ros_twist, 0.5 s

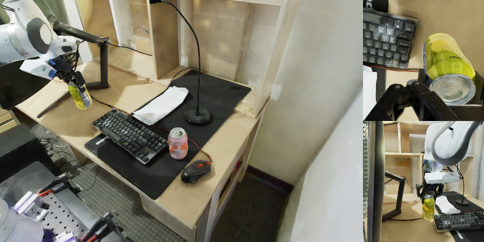R 445 304 178, 21 4 -98, -14 99 1, 63. Camera 105 -478 624, 61 44 -65, 58 -81 -1

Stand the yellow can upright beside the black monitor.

twist: {linear: {x: -0.031, y: 0.098, z: -0.031}, angular: {x: 0.00, y: 0.01, z: 0.05}}
gripper: {position: 0.063}
